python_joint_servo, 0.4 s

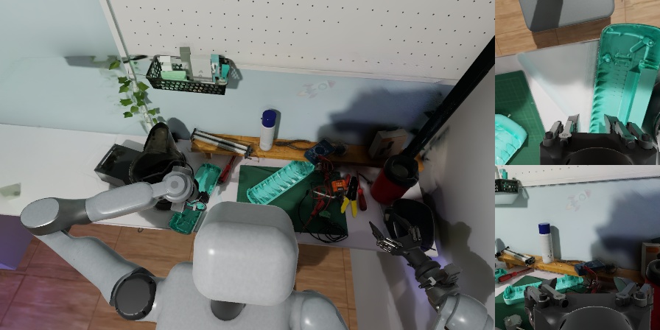R joints 49 -57 -54 121 70 -33 -57, 294 -446 278, 88 39 -26, 40 -92 -2, 89. L joints 143 28 -116 -129 20 -31 74, 402 158 80, 30 -13 -95, 17 98 -8, 40. Camera -114 -40 1119, 56 3 -83, 9 -100 2
right.servo_j([0.863, -1.003, -0.948, 2.111, 1.222, -0.567, -0.998])
right.gripper.move(0.089)
left.servo_j([2.496, 0.492, -2.024, -2.243, 0.345, -0.544, 1.292])
left.gripper.move(0.040)

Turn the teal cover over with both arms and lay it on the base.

left.servo_j([2.407, 0.542, -1.913, -2.228, 0.391, -0.565, 1.254])
